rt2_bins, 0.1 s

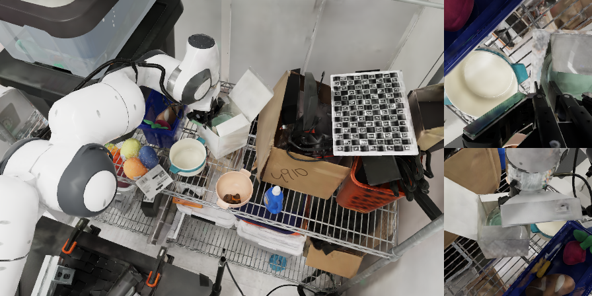R 779 -72 127, 0 0 -100, 83 -56 0, 13. Camera 158 -366 1038, 51 20 -84, 37 -93 1

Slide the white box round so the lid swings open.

0 128 128 130 128 127 128 198
